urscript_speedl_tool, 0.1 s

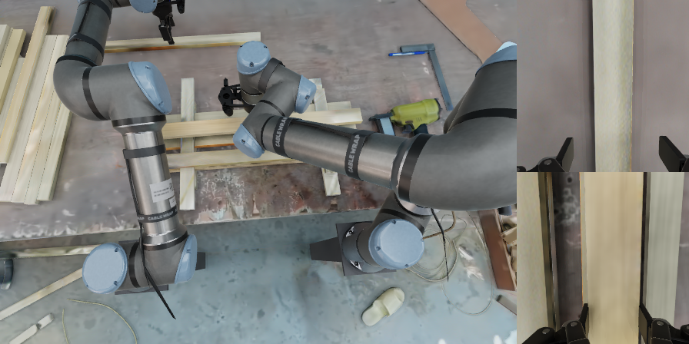R -17 798 423, 1 100 0, -9 0 100, 51. L -353 843 839, 0 100 0, 6 0 -100, 87. Camera 895, -1 95 30, 100 1 0

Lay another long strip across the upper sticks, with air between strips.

speedl(in_tool([0.001, 0.010, 0.000, 0.00, 0.00, 0.00]), a=5) # right
rq_move(225) # right
speedl(in_tool([0.000, 0.000, 0.000, 0.00, 0.00, 0.00]), a=5) # left
rq_move(0) # left
